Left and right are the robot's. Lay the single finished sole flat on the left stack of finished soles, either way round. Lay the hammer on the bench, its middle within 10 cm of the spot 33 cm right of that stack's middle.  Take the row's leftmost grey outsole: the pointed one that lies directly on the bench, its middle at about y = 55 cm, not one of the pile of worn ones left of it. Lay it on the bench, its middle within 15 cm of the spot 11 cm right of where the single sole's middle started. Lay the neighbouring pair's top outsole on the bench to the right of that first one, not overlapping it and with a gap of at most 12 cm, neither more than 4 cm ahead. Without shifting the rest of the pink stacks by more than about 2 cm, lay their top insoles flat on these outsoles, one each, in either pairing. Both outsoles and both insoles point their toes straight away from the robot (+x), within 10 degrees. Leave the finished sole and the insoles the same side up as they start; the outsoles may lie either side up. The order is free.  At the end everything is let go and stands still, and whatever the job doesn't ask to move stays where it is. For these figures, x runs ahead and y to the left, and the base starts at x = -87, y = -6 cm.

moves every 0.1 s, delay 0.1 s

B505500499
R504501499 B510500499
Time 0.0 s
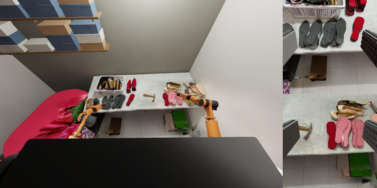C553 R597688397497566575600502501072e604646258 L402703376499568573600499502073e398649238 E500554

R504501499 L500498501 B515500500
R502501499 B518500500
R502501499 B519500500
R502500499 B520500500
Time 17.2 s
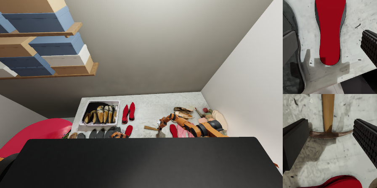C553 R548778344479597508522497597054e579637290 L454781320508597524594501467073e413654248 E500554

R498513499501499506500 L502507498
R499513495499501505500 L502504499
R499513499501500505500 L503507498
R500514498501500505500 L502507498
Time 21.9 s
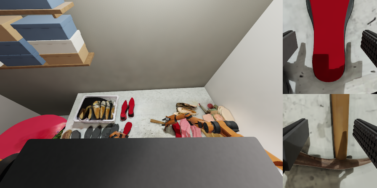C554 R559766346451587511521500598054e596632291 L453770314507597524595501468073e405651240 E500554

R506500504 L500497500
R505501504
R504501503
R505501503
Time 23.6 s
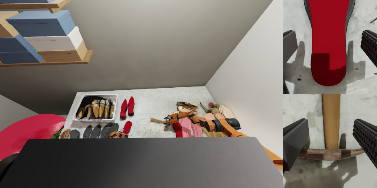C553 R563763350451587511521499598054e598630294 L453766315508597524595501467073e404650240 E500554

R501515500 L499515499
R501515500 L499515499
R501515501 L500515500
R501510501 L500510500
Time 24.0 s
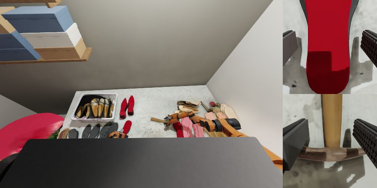C554 R562765350451587511521500598054e597631293 L451768315508597524594501467073e402652240 E500554

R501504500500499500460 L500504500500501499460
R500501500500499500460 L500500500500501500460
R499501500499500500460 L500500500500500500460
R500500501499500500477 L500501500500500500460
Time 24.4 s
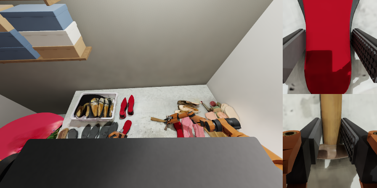C554 R570763346452587511522499598022e603630289 L457766311508597524594500466054e407650237 E500554

R500500501500500501479 L500501500500500500460
R499501500500500501479 L500500501501500500460
R500501500499500500479
R494485514 L500478500
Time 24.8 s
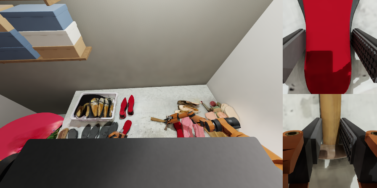C554 R570763346452587511522499598021e602629290 L457766311508597524594501466054e407650236 E500554

R486470527 L500456500
R478466536 L499447498500495500490
R472467541e490492508 L499444499500490500490
R468469538e489498501 L499444500501489500490
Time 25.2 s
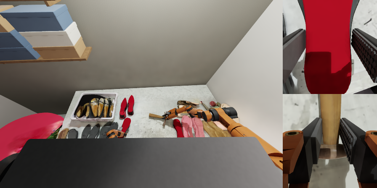C554 R563753357452587510522501598021e597620300 L457748311507597525596501471054e404650232 E500554

R467471533 L499445499501490500490
R465471532e477487518 L500445499501490500490
R463470534e475489517 L499447499501489500490
R479484517 L499471500500494500490
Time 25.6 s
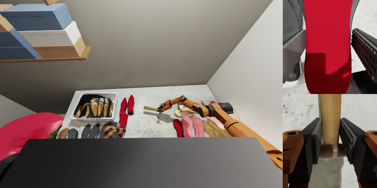C554 R548739371452587510522501598021e592616304 L457722311503596527599501486054e409650227 E500554

R495496505 L500495499
L500500500
hold
hold
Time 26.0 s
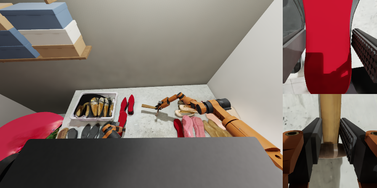C554 R542735376452587510520500598021e586612309 L455716312502596526599500489054e410650228 E500554

Re501505497
Re501505496
Re498503498
Re497503498
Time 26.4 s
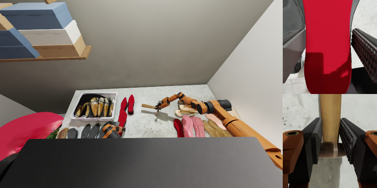C554 R542735376452587510521500598021e587612309 L455716312502596526599501489054e410650228 E500554

Re498503498
Re497503498
Re497503498
Re497503498
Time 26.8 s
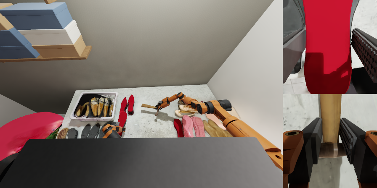C554 R542735376452587510521500598021e587612309 L455716312502596527599501489054e410650228 E500554

Re496503498
Re496503498
R500503500 L499502506
R500505501500501500490 L498504511
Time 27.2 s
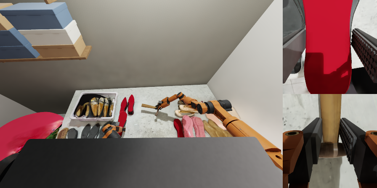C554 R542735376452587510521500598021e587612309 L455716312502596526599500489054e410650228 E500554

R500507499500502500490 L499503514
R500506500 L499504514
R500505500500502500490e499510492 L499504513
R499505500e498510492 L499504513
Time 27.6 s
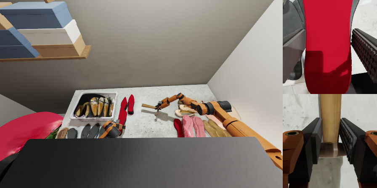C554 R542736376452587512523500597021e587614308 L455717318502596526599501489054e410650233 E500554

R500507498500502500490 L499503514
R501506500 L499503513
R500505499500502500490e497502499 L499503512
R500506500 L499504513
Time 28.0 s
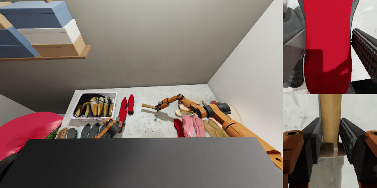C554 R542738376452587513526500597021e587617305 L454717323502596526599501490054e410650238 E500554

R500506500500502500490 L499504514
R500506501e495504498 L499504514e495500513
R500505500500502500490e493501499 L499503513e495498513
R501505500 L499504513
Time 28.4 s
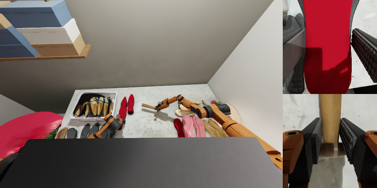C553 R543739380453587515529500596021e587617309 L454718333502596526599501489054e410649247 E500554

R500505500500501500490e494505497 L499504514
R500506500500502500490e493505497 L499504513
R500505500e493505498 L499503512
R499505500500502500490e493505498 L499504513
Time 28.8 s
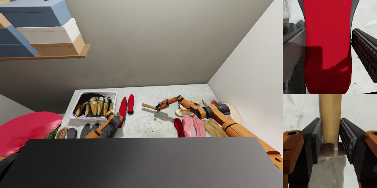C553 R543740380453587516532500595021e587617308 L453719338502596526599501489054e410649252 E500554

R501507500 L499504514
R500505500500502500490 L498504513
R500505500 L499504513
R499506501500502500490 L499504514
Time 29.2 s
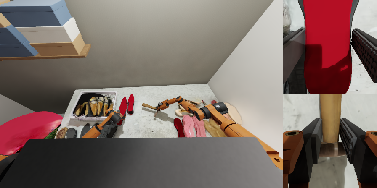C553 R543741380454587517535500594021e585618307 L453720344502596526599501489054e410648257 E500554

R500507501 L499504514e496501513
R500505500500501500490 L499503512e495499512
R500505500500502500490 L498504512
R500505500 L499505513
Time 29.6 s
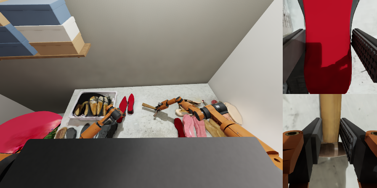C553 R537743380454587519537499593021e580620306 L447721349502596526599501489054e405647261 E500554

R500506499500502500490 L499505513
R499506500 L499504513
R500505500500502500490 L499504513
R500506500 L499504514
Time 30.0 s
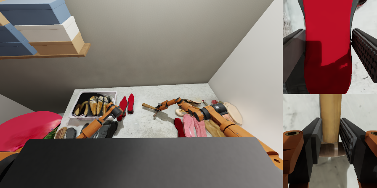C553 R537745379455587520540499592021e579620305 L446722354502596526599501490054e405646266 E500554

R500506500499502500490 L499504514
R500505500 L499505512
R500504501500501500490 L499504512
R500506500500502500490 L499505513
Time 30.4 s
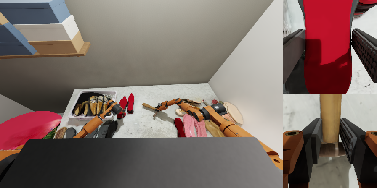C554 R538747376456587521542500591021e579623302 L446725356502596526599501489054e406646268 E500554

R500507500 L499506513e496498513
R499505500500502500490 L499505513e496496513
R500506500 L498505514
R500505500500502500490 L498505513
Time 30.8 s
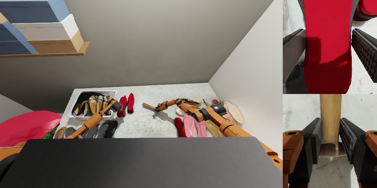C554 R538748376456587522545500589021e579623301 L446725362502596526599501489054e405644273 E500554

R500505500 L499505513
R500505500500502500490e498507494 L500504512
R500506500 L500506511
R500507499 L499508511
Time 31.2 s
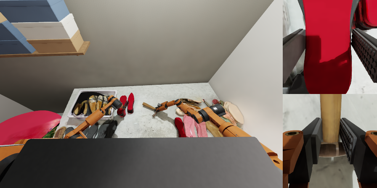C553 R543746380457587524548500588021e583621303 L450723371502596527599501489054e411639281 E500554

R500506500500501500490 L499509511
R500506500 L499509511
R500506500 L499508512
R500506500 L500508512e497497513
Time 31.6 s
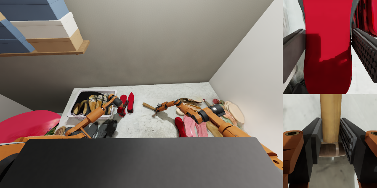C553 R543747380457587524549500587021e583622303 L449725376502596526599501489054e412636286 E500554

R500505500500501500490 L500508511e497496513
R500504500 L499507509
R500503500500501500530 L499503504500500500514
R500502500500500500530 L501500501501500500514
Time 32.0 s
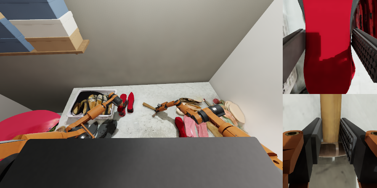C553 R539751379457587524549500587022e579625302 L445730379502596526599501490054e408637288 E500554

R500500500500500501527 L500501500500500500513
R501501500500500500509 L500501500500500500506
hold
hold
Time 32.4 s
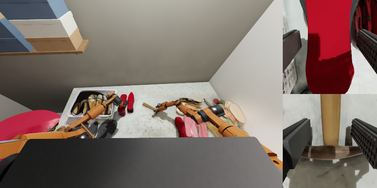C553 R538750380457587525550500587049e578624303 L445730379502596527599501490066e408637289 E500554

hold
R498488515497507499500 L500486500
R496475530495515497500 L500471500
R494469533495517495500e473463526 L499460488498498500500
R491467531495516495500 L498455475496497500500
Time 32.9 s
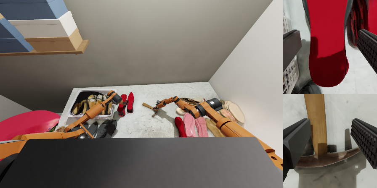C553 R537744387463589526563503578049e573617308 L445721379502596527600501490066e407638287 E500554

R494470525495515496500 L498460464497498500500
R495470521495515496500 L497469455496497500500
R496471515495516495500 L498471454496497500500
R497470512495516495500 L497471454496498501500
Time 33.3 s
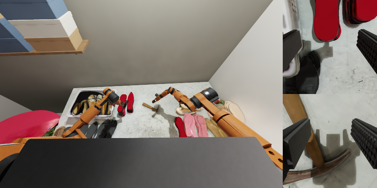C553 R536731396476594526581505558049e565607313 L445704363501598522600500495066e404641281 E500554

R497470508494516496500 L497470453496497501500
R498470505494516495500 L497471453496497500500
R501471502495515494500e502492500 L498470454497498500500
R502470498495515495500 L498469453497497500500
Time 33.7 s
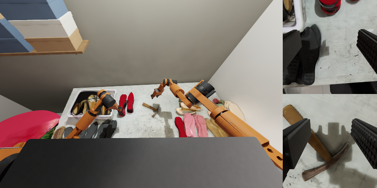C553 R535719399489597521594503534049e560602315 L443691343500599516600500499066e405645274 E500554

R502482499497508498500 L498483474
R501495502e497495500 L499496494
Re491492500
Re492497498
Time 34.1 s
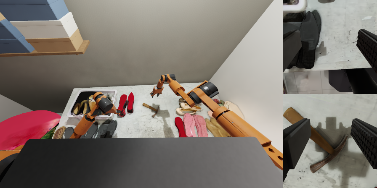C553 R539711399494598518597501524049e567599317 L447683335500599514600500500066e409643271 E500554

Re493500497
Re494500497
Re494499498
Re494499498
